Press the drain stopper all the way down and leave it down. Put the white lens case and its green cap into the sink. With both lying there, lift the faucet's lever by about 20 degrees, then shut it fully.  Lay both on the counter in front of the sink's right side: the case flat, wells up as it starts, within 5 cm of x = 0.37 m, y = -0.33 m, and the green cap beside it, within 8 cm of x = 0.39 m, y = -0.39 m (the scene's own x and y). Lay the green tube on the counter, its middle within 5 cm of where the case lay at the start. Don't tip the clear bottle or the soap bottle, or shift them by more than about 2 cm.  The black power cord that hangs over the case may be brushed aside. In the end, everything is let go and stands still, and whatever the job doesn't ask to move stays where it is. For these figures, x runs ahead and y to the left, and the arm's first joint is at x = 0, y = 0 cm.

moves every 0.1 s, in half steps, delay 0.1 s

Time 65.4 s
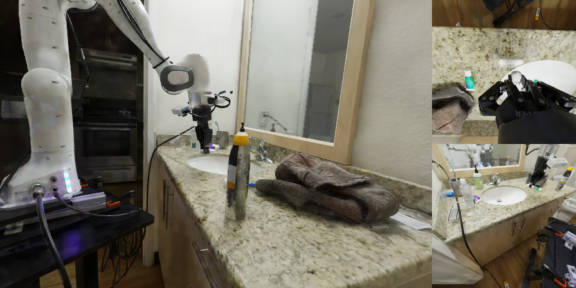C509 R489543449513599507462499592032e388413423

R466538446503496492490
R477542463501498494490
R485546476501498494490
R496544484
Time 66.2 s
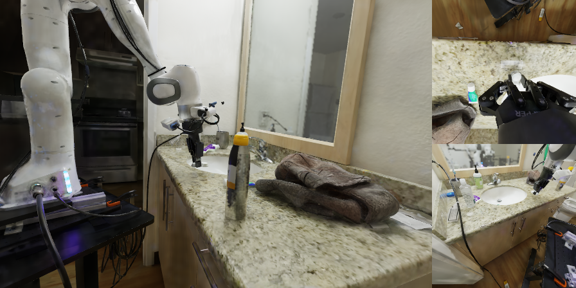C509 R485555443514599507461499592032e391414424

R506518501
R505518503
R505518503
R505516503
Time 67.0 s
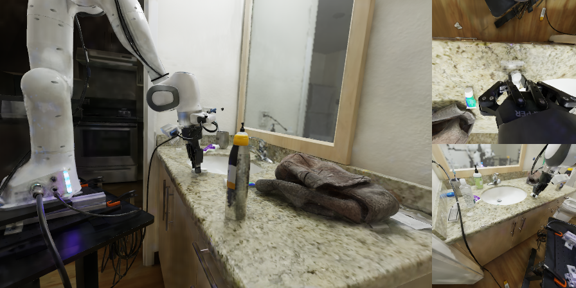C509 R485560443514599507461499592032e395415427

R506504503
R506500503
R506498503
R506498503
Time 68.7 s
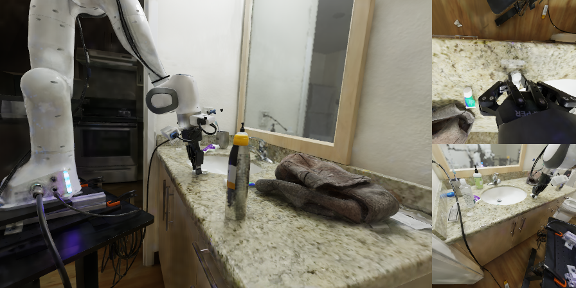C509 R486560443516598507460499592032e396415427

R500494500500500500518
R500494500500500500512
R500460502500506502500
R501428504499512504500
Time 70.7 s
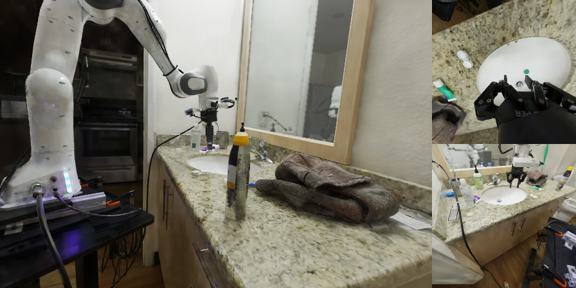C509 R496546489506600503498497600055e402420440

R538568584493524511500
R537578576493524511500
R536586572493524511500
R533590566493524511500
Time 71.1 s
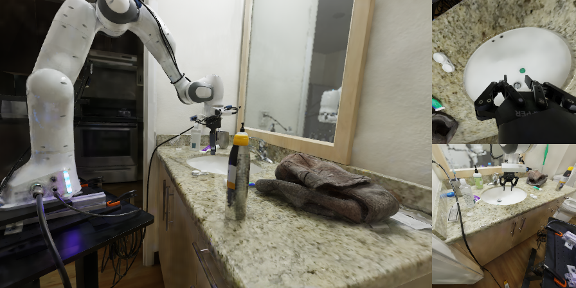C509 R500556500502600502509498600055e411429450

R533594562493522511500
R532596558491522511500
R530594552493520509500
R524574543493516507500
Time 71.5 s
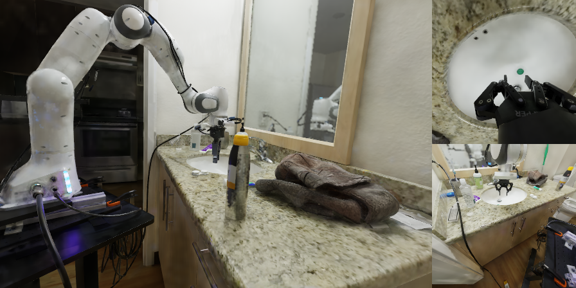C509 R504567506499600502517499599055e417437456

R519564538493514507500
R517554534493514507500
R512548531493514507500
R510544529495512505500
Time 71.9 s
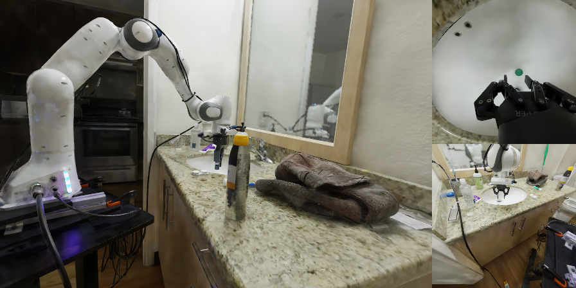C509 R506574510497600501522500598055e422444460

R508540525495510505500
R505536522495508505500
R505532520495508505500
R503530520495508505500
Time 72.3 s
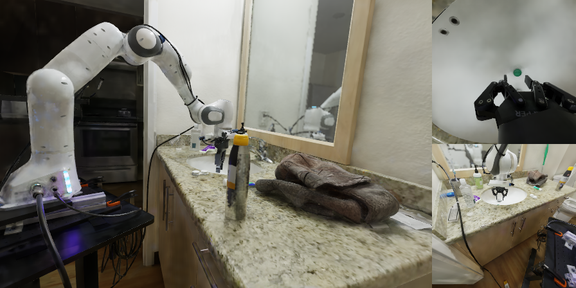C509 R508579512496600501525500597055e424448462

R502530518493508505500
R501530518493508505500
R498526514495506505500
R498520512495506505500
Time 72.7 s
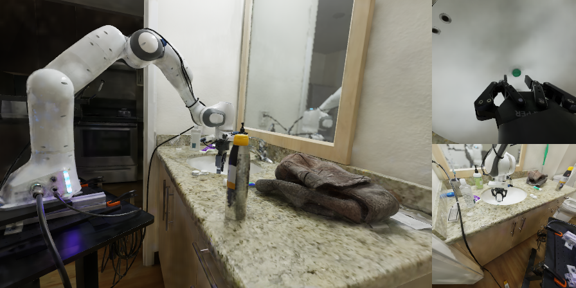C509 R509581513495600501526500596055e425450463

R495516511494504503500
R495512509494504503500
R495512509494504503500
R495512507494504503500
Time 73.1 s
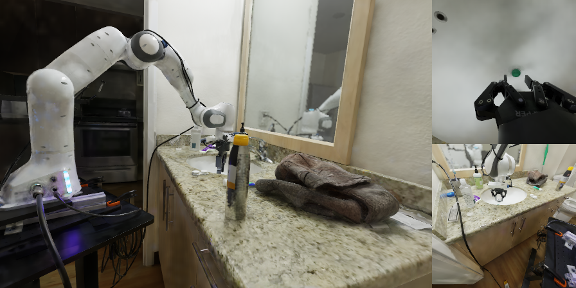C509 R509581514495600501527500596055e425452463

R495512507494502503500
R499508504
R502504500
R505500495
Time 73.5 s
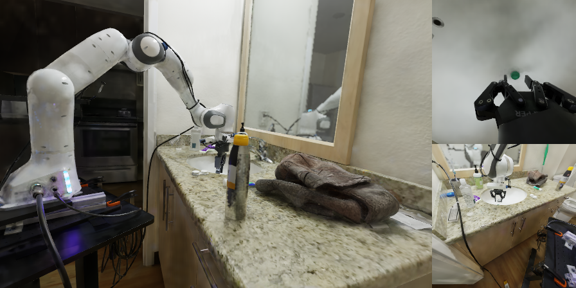C509 R508583516493600499528502596055e426453464

R505498493
R501498494
R499498496
hold
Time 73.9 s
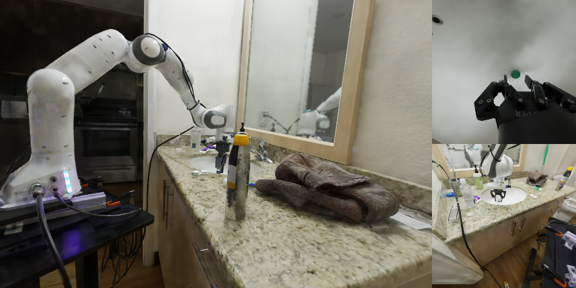C509 R509583515494600499528503596055e426454465

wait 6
R504520499
R508536503
R513548504
R517550508
R524546511
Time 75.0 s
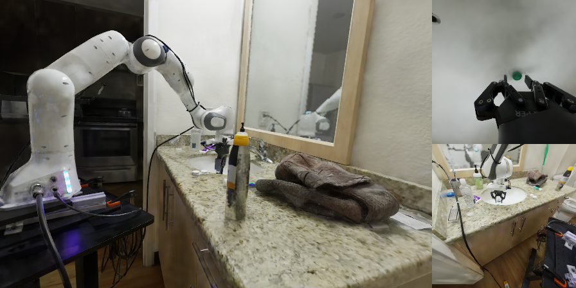C509 R508587514492600497528505596055e426456466

R526540513
R526534513
R526530513
R526526511506502497500
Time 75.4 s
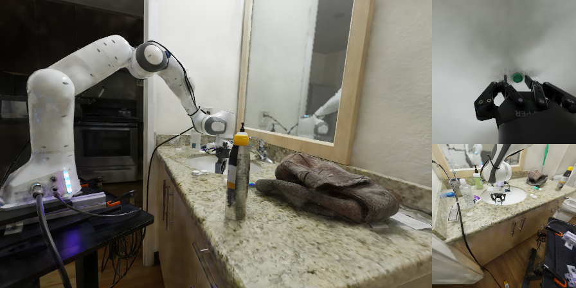C509 R508592515492600496527506596055e428460467

R526526511506502497500
R525526509506502497500
R524524511506502497500
R522520511506502497500
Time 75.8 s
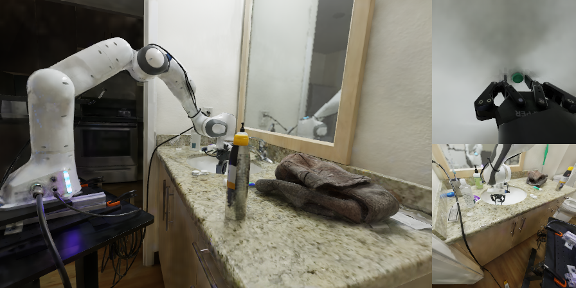C509 R510594515492600496527506596055e429462467

R518514512506502497500
R518510510506502497500
R516508510506502497500
R515508508506502497500
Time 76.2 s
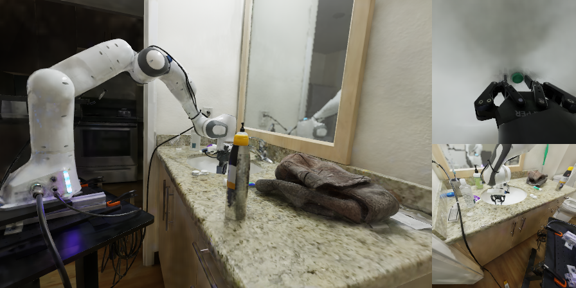C509 R510595515493600496527505596055e429464468

R513508508
R507508507
R503504506
R499502506
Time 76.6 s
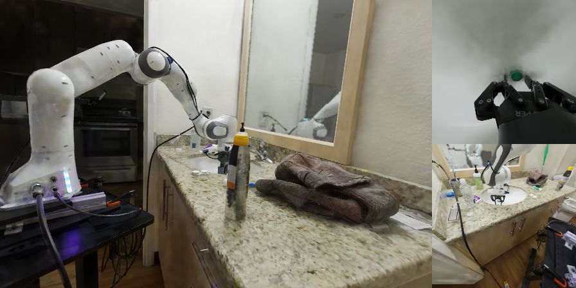C509 R512596516494600498528504596055e430465467

R497498505
R496498503
hold
hold
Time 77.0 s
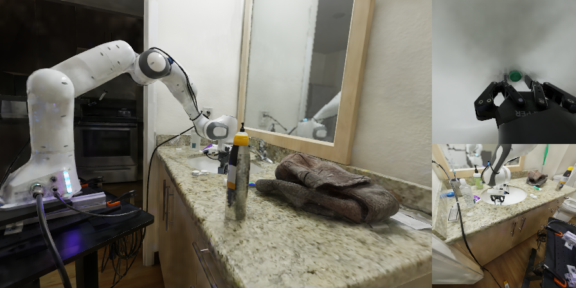C509 R512596517494600499528503596055e430465467

hold
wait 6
R498498498500500500460
R498498498500500500460
R498498498500500500460
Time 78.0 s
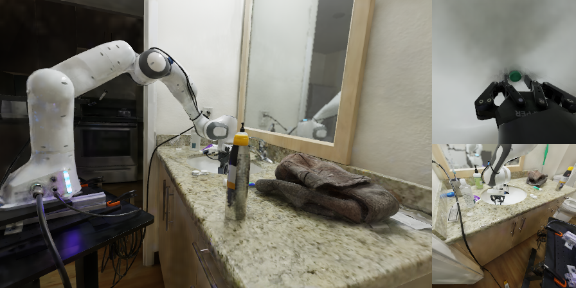C509 R512596517494600499528503596043e430465467

R498498498500500500462
R498498498500500500471
R498500498500500500474
R498500498500500500474
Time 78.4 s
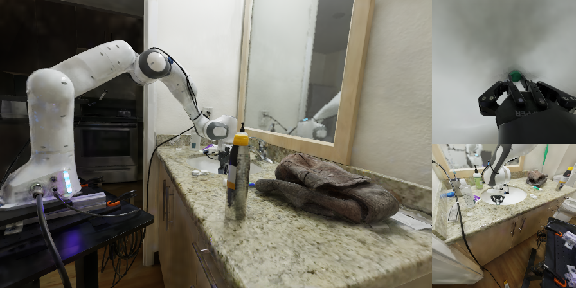C509 R512596516494600499528503596032e430463467

R498500498500500500474
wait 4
R489466495
R483432492499500496490
R476390485
R469358478497500492490
R466342462497500490490
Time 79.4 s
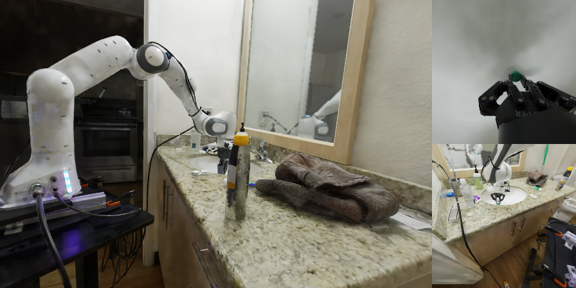C509 R511586516495600501529501596032e427456465

R464340444493500491490
R467346424493500491490
R470352413491500491490
R471364397491500491490
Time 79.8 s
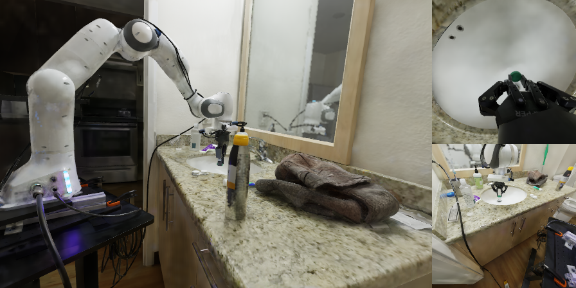C509 R508564510500600501529499596032e418440458

R474372388491500491490
R478398386491498493490
R481420390493498493490
R485438393493498493490
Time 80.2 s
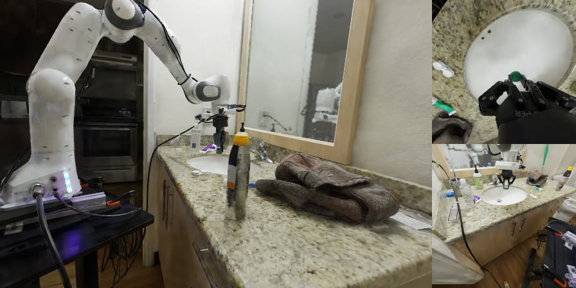C509 R506547493504600500529499596032e408427448

R489458425493500495490
R498468426495500493490
R505474421495498493490
R511476406495498491490
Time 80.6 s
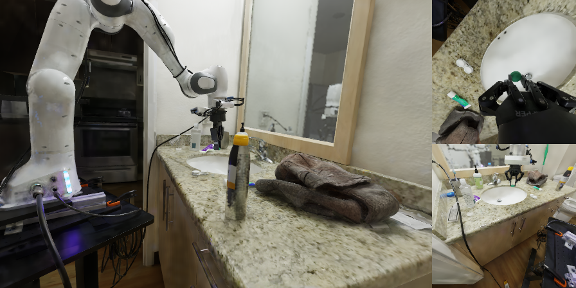C509 R503544482505600499529500596032e404422442

R514480423495500493490
R515480419497500492490
R515480417497500490490
R517482405495498491490
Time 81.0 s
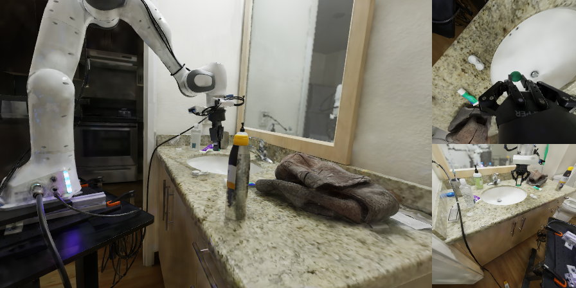C509 R503543473506600499529499596032e402419438

R516482425495498491490
R515482421495498491490
R517480419497500490490
R517482419497500490490
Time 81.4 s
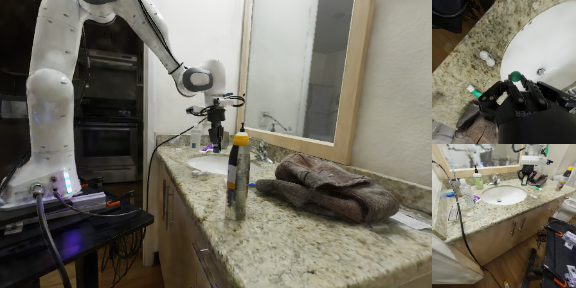C509 R503543462509600498529499596031e400418434

R518484409497500490490
R517488405497498490490
R518500411495498491490
R517512417495498491490
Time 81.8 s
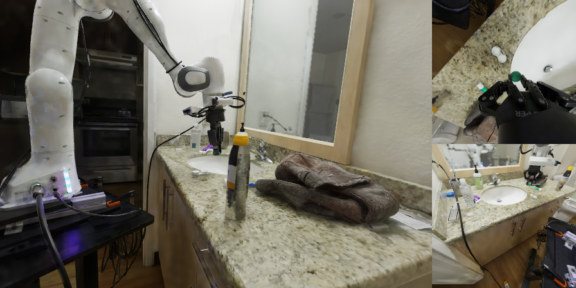C509 R503544449511599498529498596032e398417430

R517526437495500493490
R520534453495500495490
R522538469495500497490
R527542478
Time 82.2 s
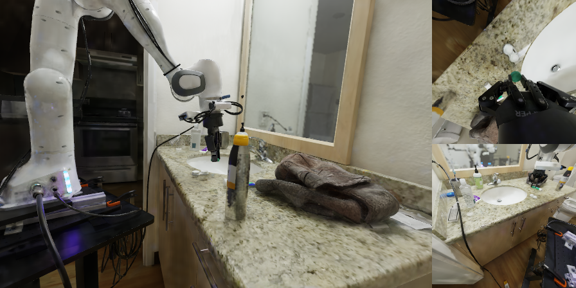C509 R502549442513599498528499596032e399417429

R530542486
R533538491
R533526493
R532522496
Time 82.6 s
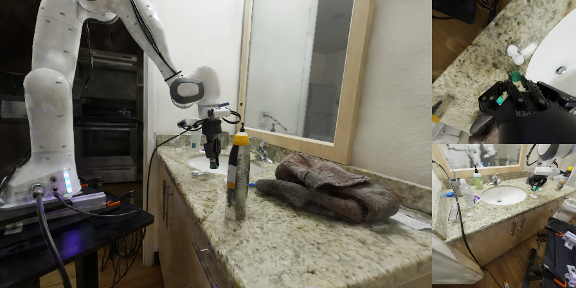C509 R501555440512599497528500596031e402418431

R532518498
R532514498
R532514498
R532514498
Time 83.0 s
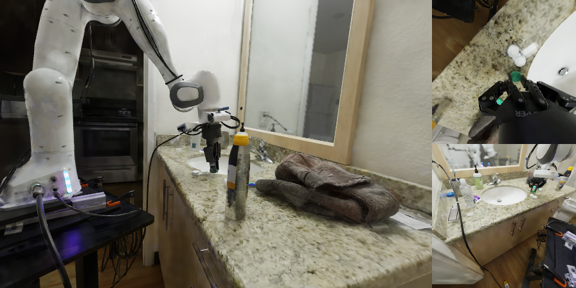C509 R502558440512599497528500596031e404419433

R532512498
R532512498
R532514498
R532510498
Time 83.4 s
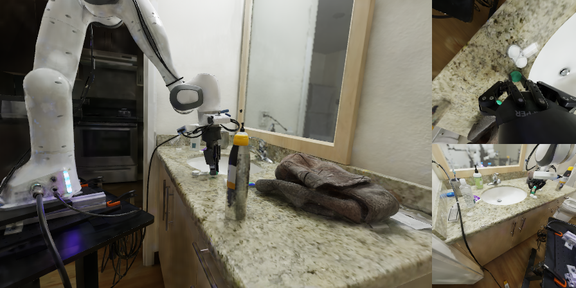C509 R502560440512599497528500596032e405420433

R532506498
R532502498
R532498500
R530498500
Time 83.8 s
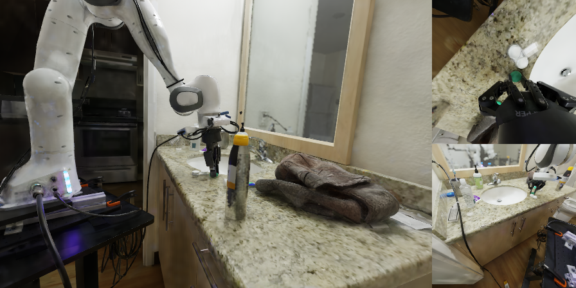C509 R502561440513599497529500596031e406421434

R524498501
R516500500
R506502501
hold
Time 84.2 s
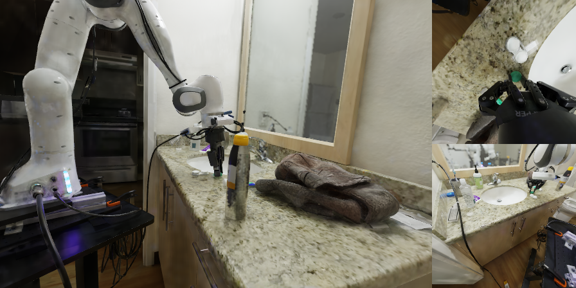C509 R506561440514599496529500596031e408422435

hold
R496498501
R496496499
R496496499
R496496499
R496496501
R496496501
R496496501
R496496501
